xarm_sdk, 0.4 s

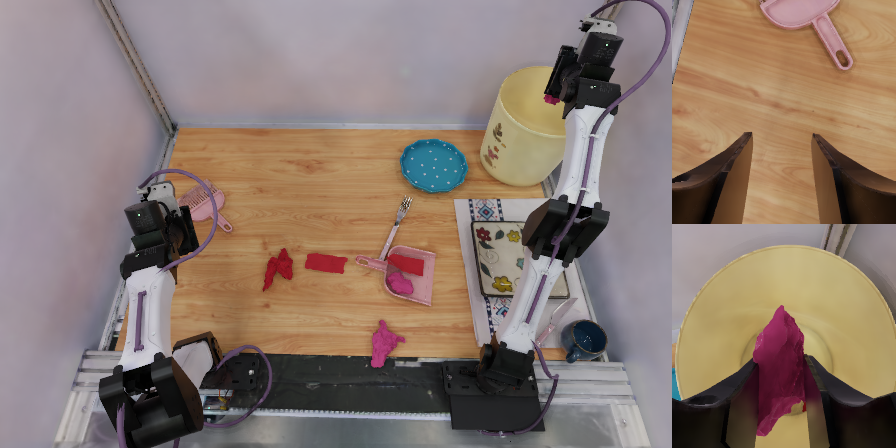R 599 -476 316, 87 -25 -43, -28 -96 0, 31. L 271 390 148, 73 19 -66, 26 -97 0, 43. Camera -166 12 966, 51 3 -86, 2 -100 -2
right.set_servo_cartesian([598.6, -475.7, 315.8, -179.5, -64.7, -16.5])
right.set_gripper_position(293)
left.set_servo_cartesian([270.8, 390.0, 148.5, 179.9, -48.8, 15.0])
left.set_gripper_position(411)

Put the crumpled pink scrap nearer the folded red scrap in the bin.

right.set_servo_cartesian([597.4, -475.4, 319.1, -179.2, -65.2, -16.7])
right.set_gripper_position(571)
left.set_servo_cartesian([271.0, 390.1, 148.8, 179.9, -48.9, 15.0])
left.set_gripper_position(399)
